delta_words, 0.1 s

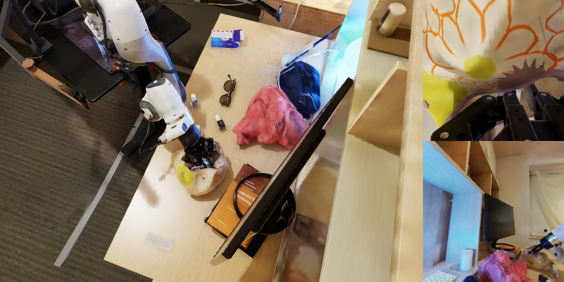R -20 1065 439, 49 66 -58, 74 4 67, 19. Camera 1138, -1 89 45, 100 1 0

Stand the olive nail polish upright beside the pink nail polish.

R right 6 up 5 near 9 tipnear 1 open 1
